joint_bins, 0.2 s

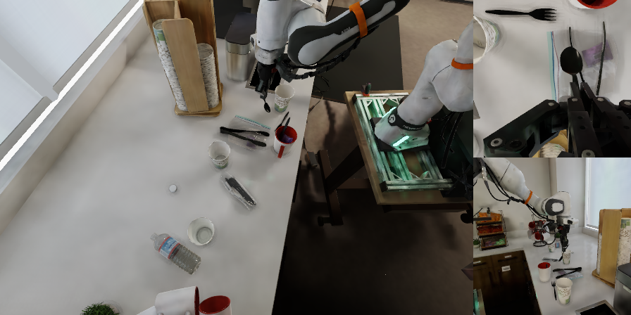R joints -5 11 0 -113 1 124 22, 588 -43 229, -2 2 -100, 46 89 1, 8. Camera 695 539 857, 0 -45 -89, -100 1 0

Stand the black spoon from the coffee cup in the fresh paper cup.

123 121 128 118 128 131 104 0
